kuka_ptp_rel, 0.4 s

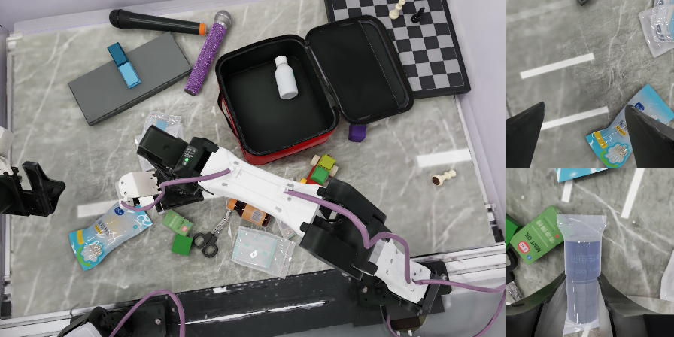R joints 54 136 111 -45 -29 -44, 256 147 43, -22 53 -82, 96 27 -8, 29. L joints 24 74 55 -35 26 31, 308 390 162, 66 -18 -73, -26 -97 1, 85. Camera 146 -5 767, 20 -2 -98, -14 -99 -1

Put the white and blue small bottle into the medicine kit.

R: PTP_REL {A1 -0.09, A2 -0.44, A3 0.33, A4 0.09, A5 -0.19, A6 0.16}
R: GRIP(22.4)
